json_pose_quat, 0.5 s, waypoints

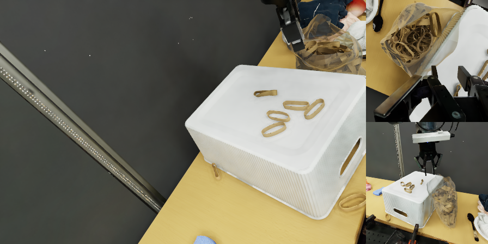R 518 -128 261, -4 -11 -99, -37 92 -9, 38. Camera 302 359 573, 69 -42 -59, -71 -53 -46
{"arm": {"position": [0.518, -0.128, 0.261], "rotation": [0.028, 0.189, -0.980, 0.050], "gripper": 0.038}}

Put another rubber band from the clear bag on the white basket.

{"arm": {"position": [0.475, -0.162, 0.262], "rotation": [0.034, 0.264, -0.964, 0.026]}}
